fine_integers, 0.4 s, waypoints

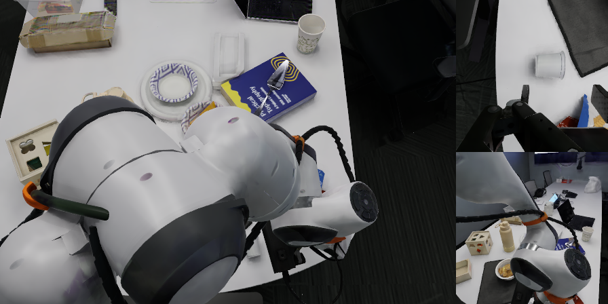R 251 -318 131, 5 37 -93, 96 23 14, 68. Camera 12 -212 1087, 45 -1 -90, -2 -100 0
25061,-31820,13119,-17817,-23063,-4880,6833

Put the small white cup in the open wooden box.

25762,-28774,4706,-17757,-23171,-4848,6843
